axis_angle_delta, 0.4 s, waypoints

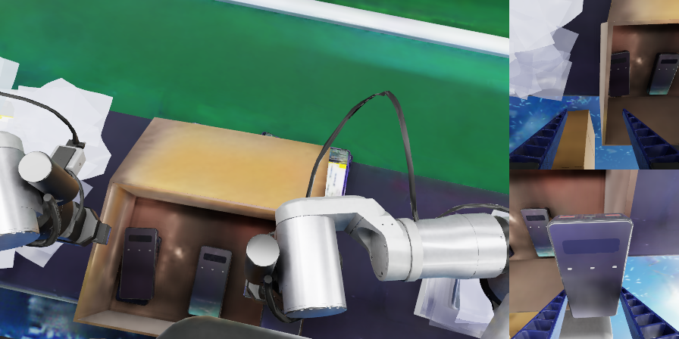R 144 -68 215, -18 0 -98, 2 -100 -1, 65. L 180 282 227, -7 0 -100, 2 -100 0, 76. Camera 191 -9 1042, 18 4 -98, 21 -98 0

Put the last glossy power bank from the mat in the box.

right position: -1.3 4.2 -1.6; rotation: -0.88 0.41 -0.22 0.3; gripper: 5.1
left position: 0.0 0.0 0.0; rotation: -0.32 -0.16 0.93 0.1; gripper: 7.6
